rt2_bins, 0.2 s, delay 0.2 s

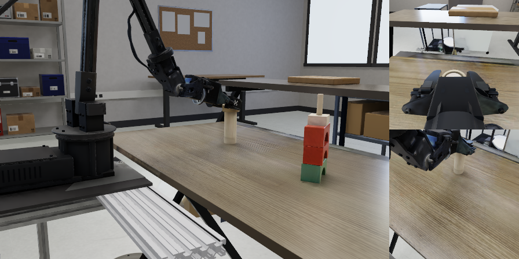R 340 52 94, 96 13 -26, 13 -99 0, 39. Camera -142 -599 186, 50 84 -19, 86 -51 0

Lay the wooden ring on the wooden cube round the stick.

0 125 115 137 130 133 117 113
